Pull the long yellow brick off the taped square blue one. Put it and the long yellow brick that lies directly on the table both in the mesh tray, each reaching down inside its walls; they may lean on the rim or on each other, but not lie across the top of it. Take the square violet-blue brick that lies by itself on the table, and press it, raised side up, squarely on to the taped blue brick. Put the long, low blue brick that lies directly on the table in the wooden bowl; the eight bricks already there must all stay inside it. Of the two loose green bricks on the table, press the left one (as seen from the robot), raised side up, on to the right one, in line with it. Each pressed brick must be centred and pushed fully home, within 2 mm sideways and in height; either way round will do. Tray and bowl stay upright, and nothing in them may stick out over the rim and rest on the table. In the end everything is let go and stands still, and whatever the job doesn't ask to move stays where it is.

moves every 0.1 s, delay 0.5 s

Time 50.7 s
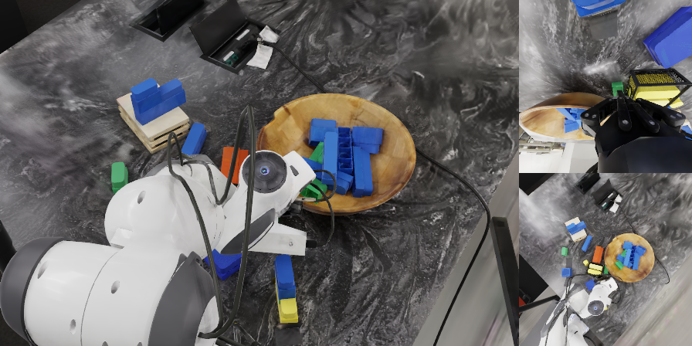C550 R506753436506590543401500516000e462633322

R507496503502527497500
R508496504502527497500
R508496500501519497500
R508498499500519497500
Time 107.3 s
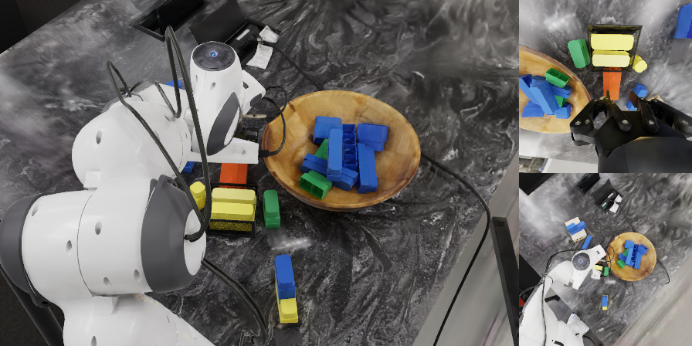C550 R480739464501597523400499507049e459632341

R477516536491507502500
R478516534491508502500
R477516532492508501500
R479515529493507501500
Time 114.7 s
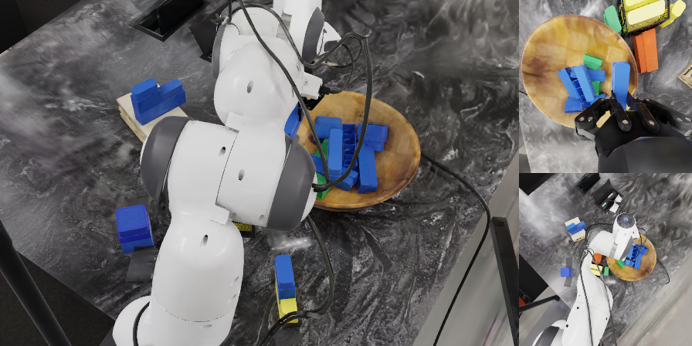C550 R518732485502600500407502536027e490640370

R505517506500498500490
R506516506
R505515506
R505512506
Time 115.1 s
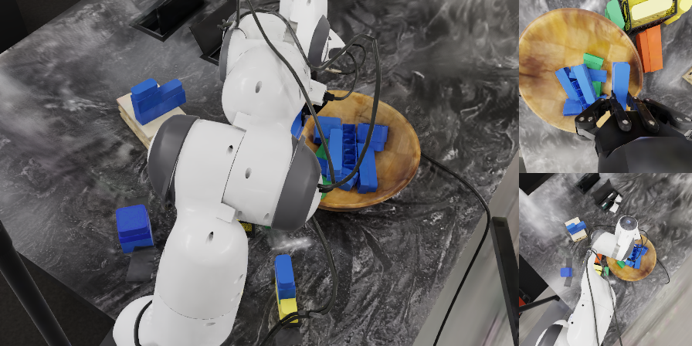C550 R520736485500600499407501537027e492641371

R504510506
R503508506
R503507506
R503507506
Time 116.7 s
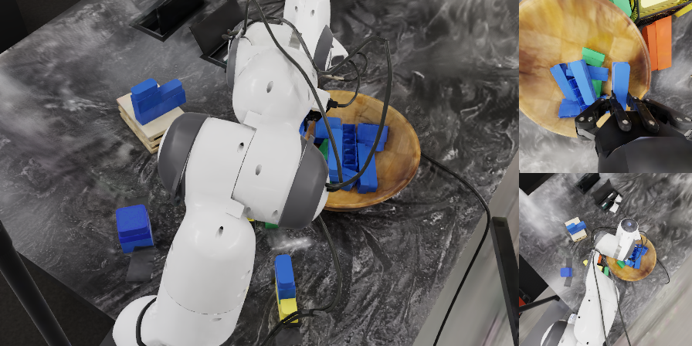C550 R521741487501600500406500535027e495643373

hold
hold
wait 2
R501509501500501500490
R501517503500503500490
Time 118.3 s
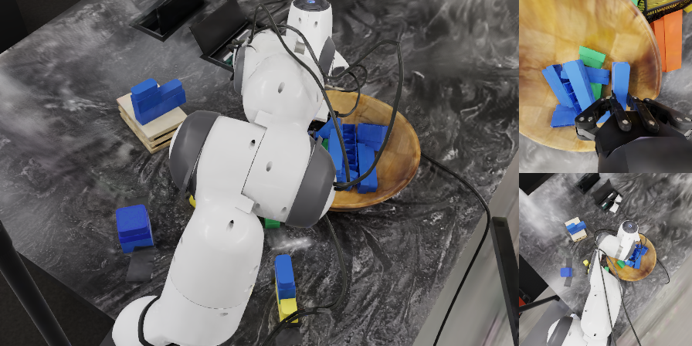C550 R522750487499600497406500535027e498646377

R499475500502503499500
R499462499502503499500
R497447498501503499500
R495438497
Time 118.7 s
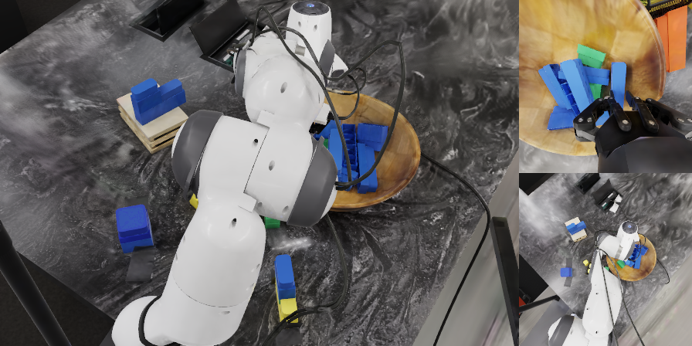C550 R522752487499600497406500535038e498647377

R492439496501502501540
R491444497501501502540
R491464496501501502540
R492481497501500503532
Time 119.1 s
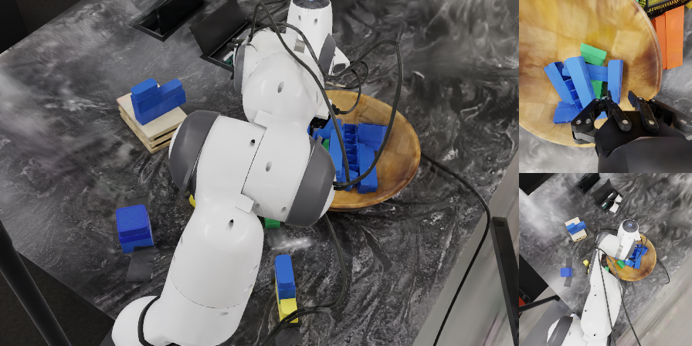C550 R523746488501600499406501535044e497646376

R492494497501500503523
R492499498501500503513
R493500498501500503505
R493500498
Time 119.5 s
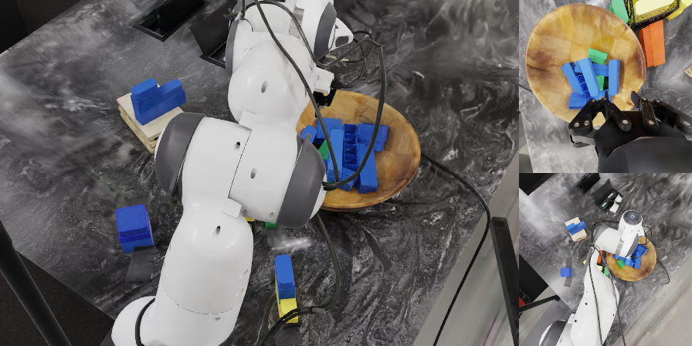C550 R524729488503600499407503537060e494643373

R495499497
R497499497
R499499496
R500500496
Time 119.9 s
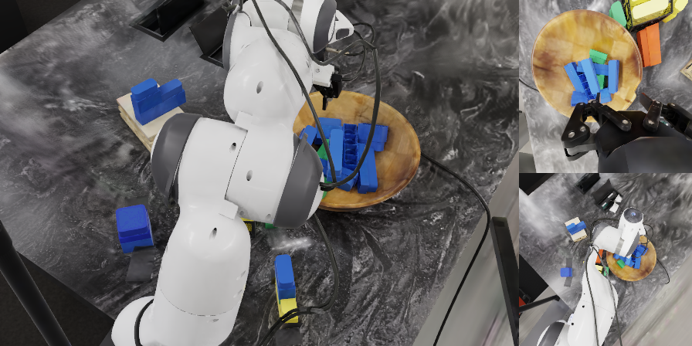C550 R523726488502600499407502537088e493642373

R501500496
R501500498
hold
hold
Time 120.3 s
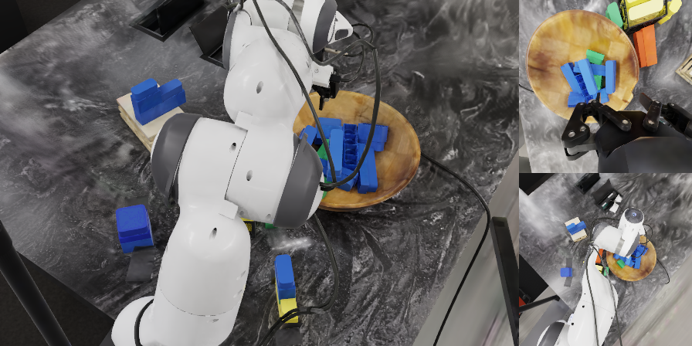C550 R522726488500600500407500537087e493642373

hold
R500500502
R500500502
R500500502
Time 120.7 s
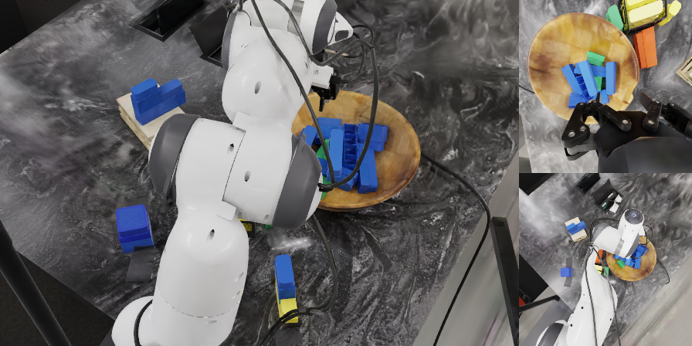C550 R522726487500600499407500537087e492642372

hold
hold
hold
hold
hold
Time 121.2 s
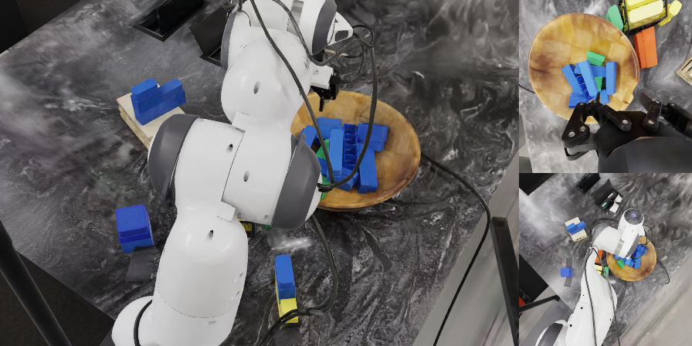C550 R522726487500600500407500537087e492642372

hold
hold
hold
hold
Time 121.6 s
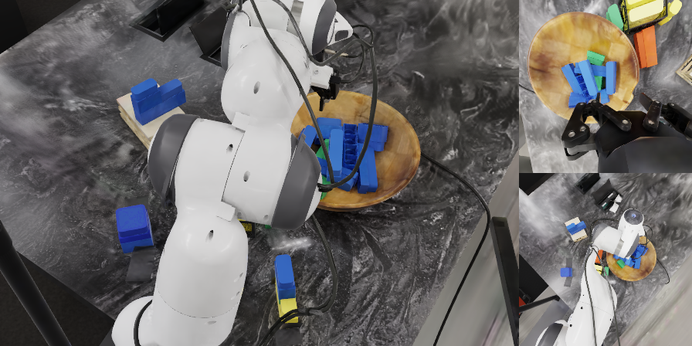C550 R522726487500600500407500537087e492642372

hold
hold
hold
hold
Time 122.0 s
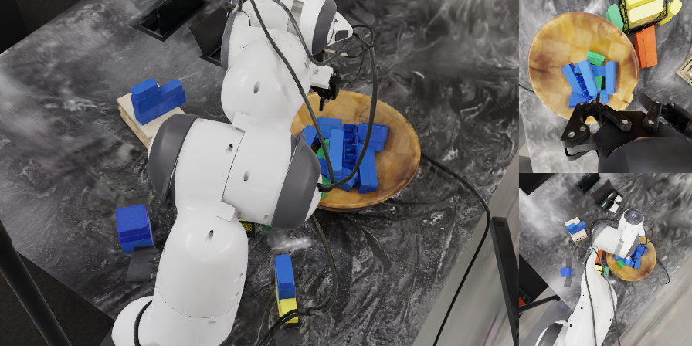C550 R522726487500600500407500537087e492642372

hold
hold
hold
hold
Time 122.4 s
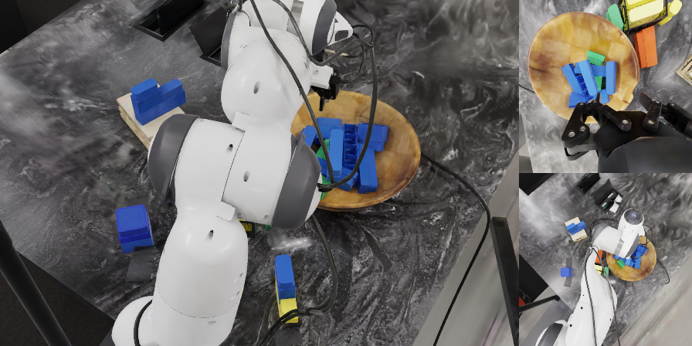C550 R522726487500600500407500537087e492642372

done
